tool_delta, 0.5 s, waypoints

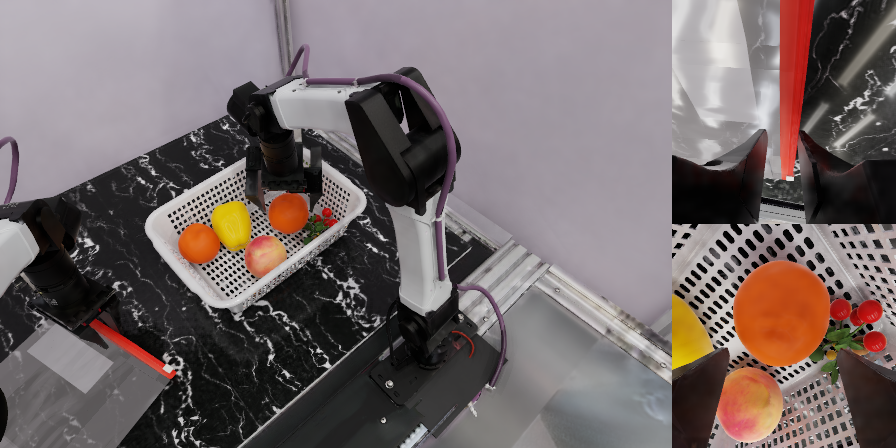R -97 619 568, 0 96 29, 100 -1 4, 87. L -381 663 314, -4 100 -8, 47 8 88, 26. Camera 698, 0 77 64, 100 0 0

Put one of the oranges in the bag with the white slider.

R500500500500500500501 L500500500500500500474
